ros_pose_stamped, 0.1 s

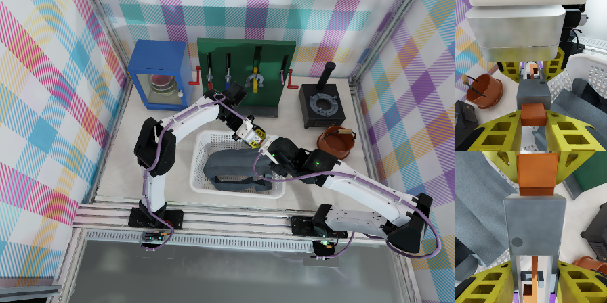R 201 -134 183, 60 13 -79, 70 -55 45, 34. L 240 -66 211, -43 -80 -41, -68 59 -44, 20. Camera -182 30 944, 46 2 -89, 5 -100 0
right_pose: {position: {x: 0.2008, y: -0.1336, z: 0.1834}, orientation: {x: 0.824, y: 0.462, z: 0.313, w: 0.095}}
right_gripper: {position: 0.0339}
left_pose: {position: {x: 0.2402, y: -0.0663, z: 0.2111}, orientation: {x: 0.239, y: -0.806, z: 0.385, w: 0.381}}
left_gripper: {position: 0.0199}

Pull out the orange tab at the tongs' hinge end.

right_pose: {position: {x: 0.1998, y: -0.1332, z: 0.1819}, orientation: {x: 0.824, y: 0.465, z: 0.311, w: 0.095}}
right_gripper: {position: 0.0000}
left_pose: {position: {x: 0.2428, y: -0.0534, z: 0.2176}, orientation: {x: 0.235, y: -0.807, z: 0.383, w: 0.382}}
left_gripper: {position: 0.0000}
